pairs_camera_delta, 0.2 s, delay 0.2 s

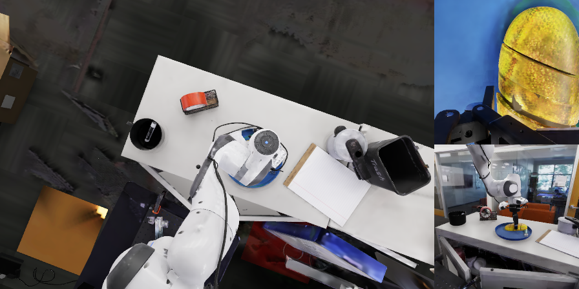R 165 13 982, 9 5 99, -7 -100 6, 87. Camera 1003, 0 -4 -100

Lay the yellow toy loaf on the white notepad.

position x=+2 y=+0 z=+3 rotation rx=+0.2 ry=-0.1 rz=+0.3 grip=+1
